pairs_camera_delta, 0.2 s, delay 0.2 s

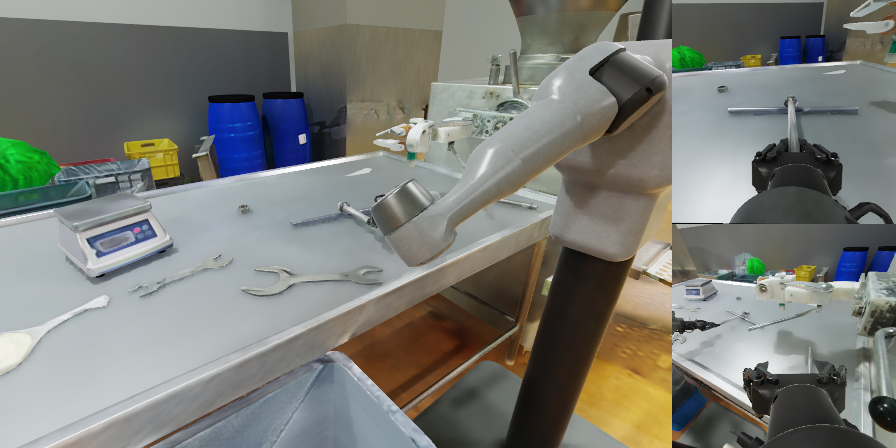R 735 -276 1171, -72 38 58, 46 -36 81, 89. L 114 -7 1118, -35 9 93, 92 -17 37, 20. Camera 506, -1 -91 -41

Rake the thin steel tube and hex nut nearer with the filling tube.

L: position x=+25 y=+25 z=-46 rotation rx=-0.6 ry=+0.2 rz=-0.3 grip=-20
